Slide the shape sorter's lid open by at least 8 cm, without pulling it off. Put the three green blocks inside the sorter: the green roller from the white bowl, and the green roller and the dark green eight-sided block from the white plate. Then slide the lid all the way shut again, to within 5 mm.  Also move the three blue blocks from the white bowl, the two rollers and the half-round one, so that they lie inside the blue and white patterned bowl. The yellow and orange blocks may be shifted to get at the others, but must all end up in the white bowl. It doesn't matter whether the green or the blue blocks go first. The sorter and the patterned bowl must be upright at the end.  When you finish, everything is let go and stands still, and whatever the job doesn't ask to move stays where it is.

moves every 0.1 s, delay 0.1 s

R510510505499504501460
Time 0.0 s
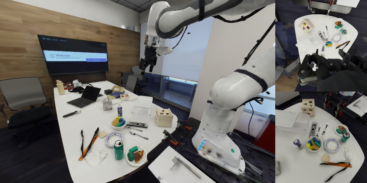C520 R514529408491596526434514427088e620462325

R519520510499507501460
R525530517498510501460
R527534522498512502460
R528534524498512502460
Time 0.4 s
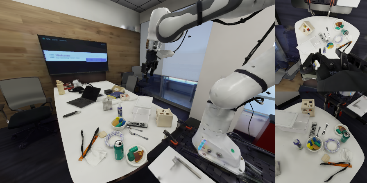C520 R519537411494597524429512431058e620462325

R528533523498512502460
R528533523498512502460
R527532522498513502460
R527533523497513502469
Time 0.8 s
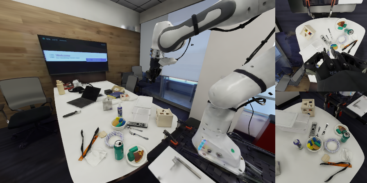C520 R527546417496598521422510438026e619461324

R527533523497513501478
R527533523497512501487
R527533523498512501500
R527533524498512501500
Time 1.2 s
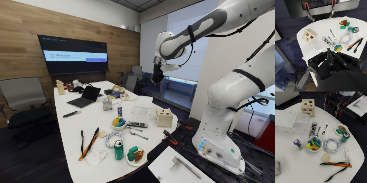C520 R535556422497598517415507448000e616460326

R527533524498513501500
R527533524498513500500
R527534524498512500500
R527534524498512500500
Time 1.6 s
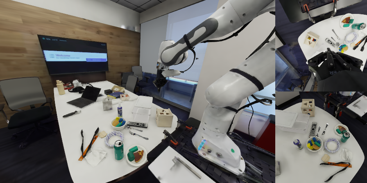C520 R543566428498599514409504458000e612458330

R528534525498512500500
R527533527498512500500
R526531529497512500500
R525532529497512500500
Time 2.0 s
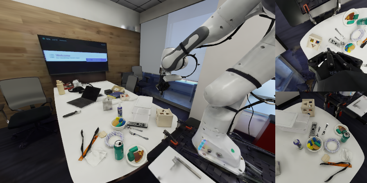C520 R551576434499599511405503469000e607456337

R525532529497513500500
R525533529497512500500
R525533529497512500500
R526533530497512500500
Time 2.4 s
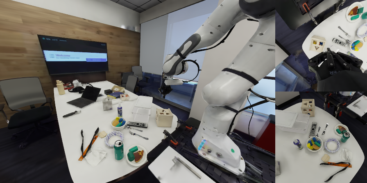C520 R559586440499600507402501480000e603455347

R526534530497511500500
R526534530497512500500
R526535530497512500500
R524537528497512500500
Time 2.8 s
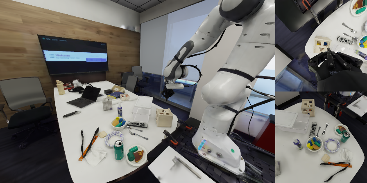C520 R568595446500600504400500491000e599455359

R522538526497512500500
R514529521497509500500
R510528518498506500500
R506525516499504501500
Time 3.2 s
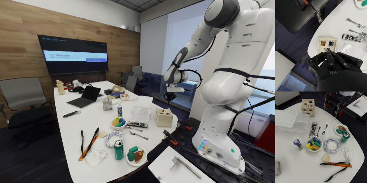C520 R575606451501600500400501501000e595458372

R506524514500503501500
R506520512
R505517510
R504514508
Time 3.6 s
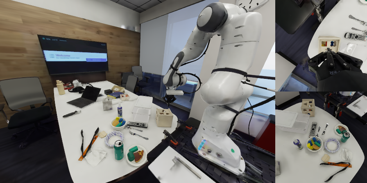C520 R576612453501600499400501504000e593460379

R503512506
R503510505
R502509505
R502509505
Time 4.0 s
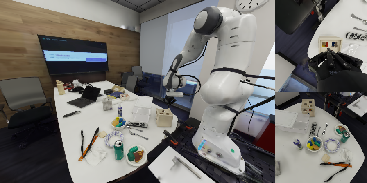C520 R577616452501600499400501504000e592461383

R502509504
R502507504
R502505504
R501502505
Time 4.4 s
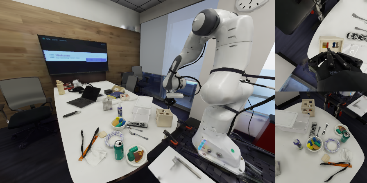C520 R577619452501600499400501504000e591462384

R501500505
R500499505
R500499505
R500499505
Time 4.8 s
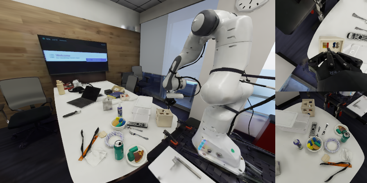C520 R577619452500600499400500504000e591463385

R500500504
R499500502
hold
hold
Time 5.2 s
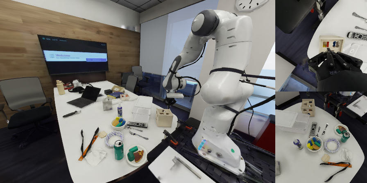C520 R578619453500600500400500504000e591463385

hold
hold
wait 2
R502512501
R502524502
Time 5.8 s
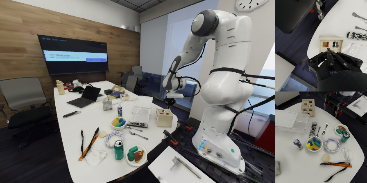C520 R577619453500600500400500504000e591463386

R502535502
R502541501
R501542501
R500541502
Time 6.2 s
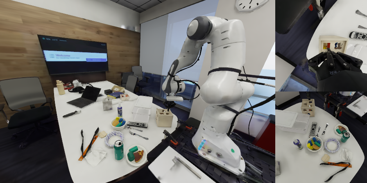C520 R578627453500600500400500504000e589467393

R500534502
R500528501
R501518508
R502511515
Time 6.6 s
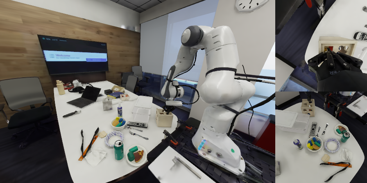C520 R578637453500600500400500504000e587474402

R502504528
R502501536
R502500538
R502499536
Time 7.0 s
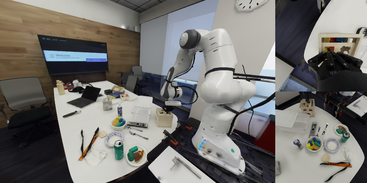C520 R578639460499600501400499505000e587477405

R501495526
R501491516498500498500
R502481504498500498500
R503471496498500498500
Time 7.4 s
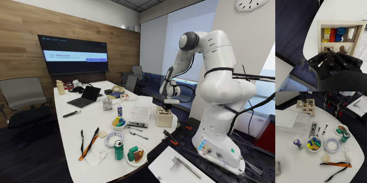C520 R578638468499600501400499505000e588478407

R503462490
R503454486499500498500
R502460470
R500468454
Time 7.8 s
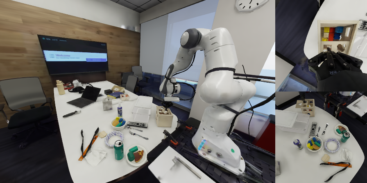C520 R578632469499600502400499505000e588475403

R500478448498501499500
R502492446
R505502449499500499500
R503513465
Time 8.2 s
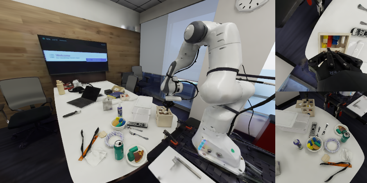C520 R578629458499600500400499504000e588470397

R499520480
R498524492
R498529497
R501525507
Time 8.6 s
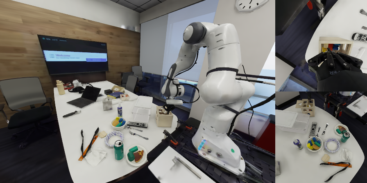C520 R578634452500600500400500503000e588471398

R502519517499500499500
R503511531
R502505541
R503502540
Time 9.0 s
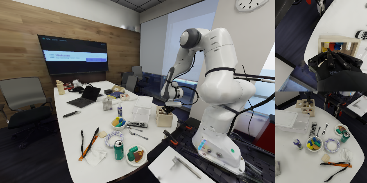C520 R578639456500600501400500504000e587476404

R504500537
R505496529
R504493522
R505489508498500498500
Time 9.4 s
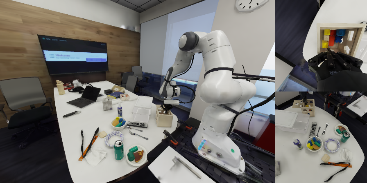C520 R578639467499600501400499505000e587479407

R505485497
R506474490
R505461486
R504450487
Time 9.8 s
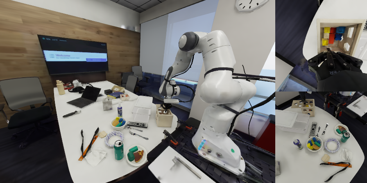C520 R578638469499600501400499505000e588478406

R503444488499499499500
R503454488
R504468486
R505482484498499498500
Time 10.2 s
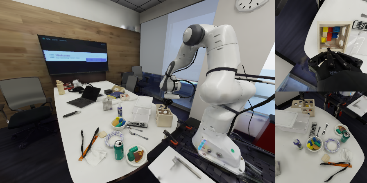C520 R577626470498600502400498505000e589472399

R506490484498499497500
R506493486498499497500
R504493489
R501493494
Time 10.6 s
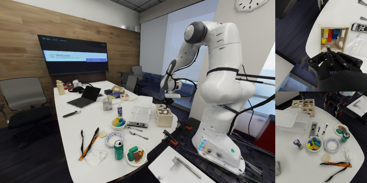C520 R579624467499600501400499504000e589469396

R500494497
R500497499
hold
hold
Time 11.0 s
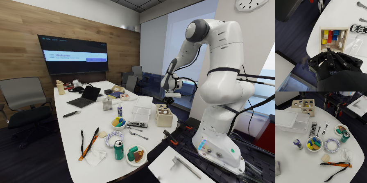C520 R579622466500600500400500504000e589468394

R500502502
R500502502
R500502502
R500502502
R500502502
R500502502
R500502502
R492500490500504501540
R483499477499507501540
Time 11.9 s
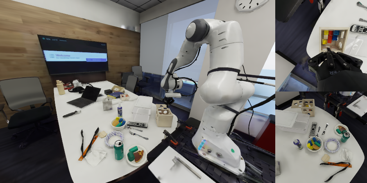C520 R579622465500600500400500505001e589468394

R475499467499509502540
R469498461499510502540
R467495460499511503538
R467494460500512504529
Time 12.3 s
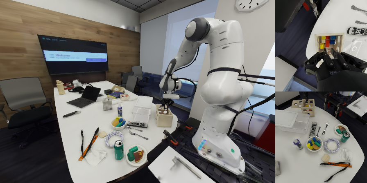C520 R573624457501600497401501512032e587467392

R468494461500513504521
R469495462501513504512
R470495462501512504500
R470495462501512504500
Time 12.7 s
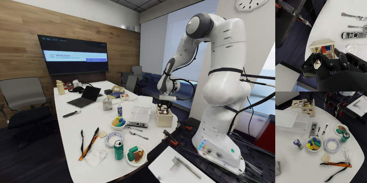C520 R563624446498600494403500524057e585465388

R470495462500512504500
R470495463500513503500
R470495464500513503500
R470496464501513503500
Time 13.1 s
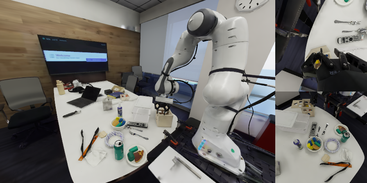C520 R554625436496600492406499534057e582464384

R471496464501512503500
R472496464501512503500
R472498464500512503500
R472499465500513503500
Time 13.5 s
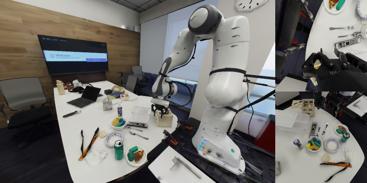C520 R545625425493599491411498545057e580463381

R472500465500513503500
R473501466500513502500
R471501467500513502500
R470502468500513502500
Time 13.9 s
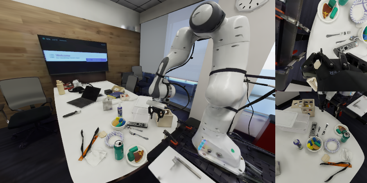C520 R536626414490599489416498555057e577463379

R468503468500513503500
R467504469500513503500
R469505468499513503500
R469505468499513502500
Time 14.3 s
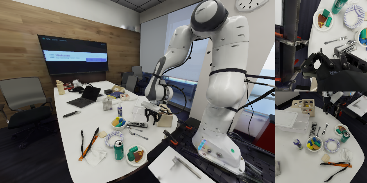C520 R526626404487598489423497564057e573463376

R469505468499513502500
R468505468499513502500
R467505468499513502500
R467505468499513502500
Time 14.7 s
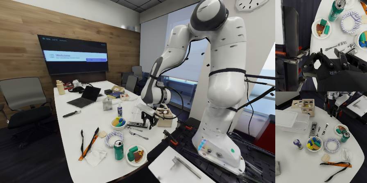C520 R516626392484598488432498573057e569465375

R467505468499513502500
R468505467499513502500
R468505467499513502500
R468506467499514502500
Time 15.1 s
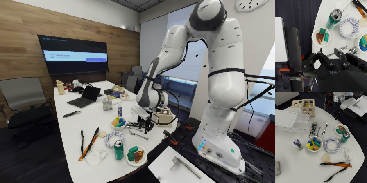C520 R508627383481597488439499579057e565466374

R469507469499513503500
R470508471498513503500
R474514475498511502500e473525521
R478518481499509501500e473528526
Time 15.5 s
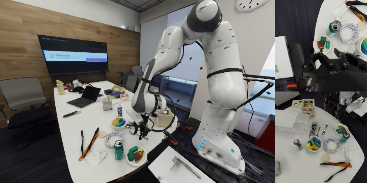C520 R500627372478597488448499585057e559469374

R482520487499507501500
R487518491500504500500
R492518495e484525526
R495516499
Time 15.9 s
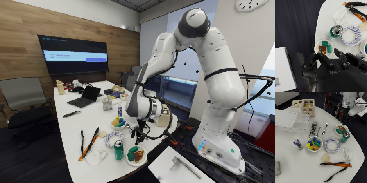C520 R495632367476596488453499588057e553475379

R496514500
R497513500
R497512501
R497512501e493516515
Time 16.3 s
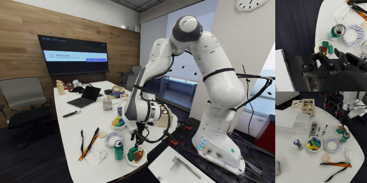C520 R494635366477597488454500589057e550480384

R497511501e493514512
R498507501
R501504503
R501502504
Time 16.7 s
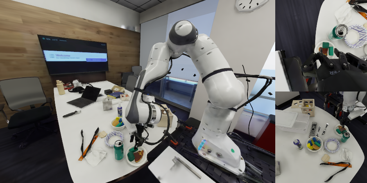C520 R493638365477596487453500588057e549483387

R501501505
R501501505
R501501505
R501501504
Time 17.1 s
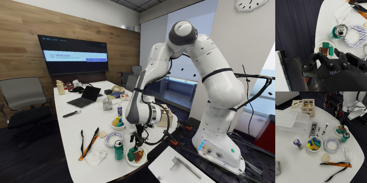C520 R493638366476596488454500589057e549484387

R502501502
hold
hold
hold
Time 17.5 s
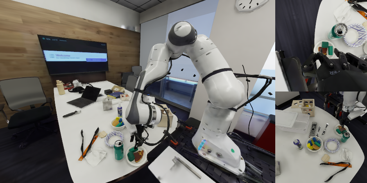C520 R494638366476597489454499589057e549484387

hold
hold
R496509498501501500500
R492518497
R491525495
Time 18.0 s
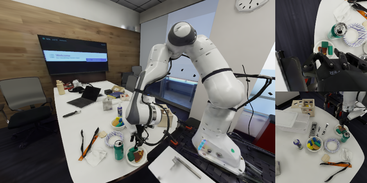C520 R494639367476597490454498589057e548485388

R490529494
R488535495501501500500e475537506
R487540496e473539503
R489532497
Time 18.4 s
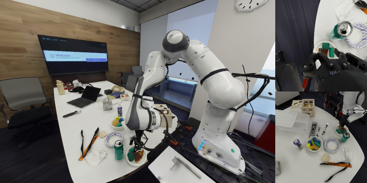C520 R492647365476597490455498589057e543494392

R490530497
R489527498
R489523500
R490522501e485518492
